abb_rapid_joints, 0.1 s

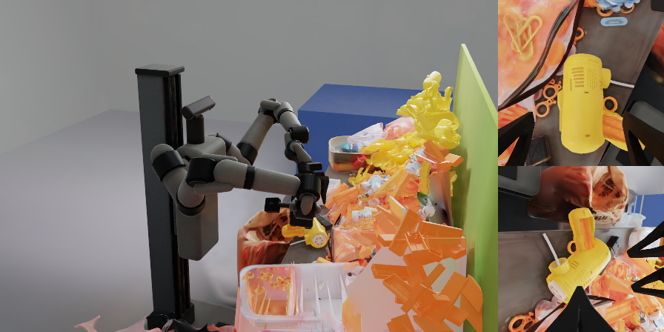R joints 41 152 66 -91 -16 -84 18, 435 -107 125, -30 68 -67, -13 67 73, 0. L joints 35 129 87 -137 131 41 0, 435 36 121, 38 -55 -74, -83 -56 -1, 75. Torso joints 357. Base. Camera 871 -1564 847, -36 87 -34, 92 38 0
T_ROB_R: MoveAbsJ [41.0,151.7,66.1,-91.2,-15.6,-84.4,17.6], vmax, fine, tool0;
T_ROB_R: g_MoveTo 0.0;
T_ROB_L: MoveAbsJ [34.7,129.3,86.9,-137.0,130.9,40.7,0.4], vmax, fine, tool0;
T_ROB_L: g_MoveTo 75.0;
Set_torso [356.7];
Set_base [0.0,0.0,0.0];

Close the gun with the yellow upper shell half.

T_ROB_L: MoveAbsJ [32.6,123.6,89.7,-137.0,130.9,46.4,-2.4], vmax, fine, tool0;
T_ROB_L: g_MoveTo 76.1;
Set_base [0.0,0.0,0.1];
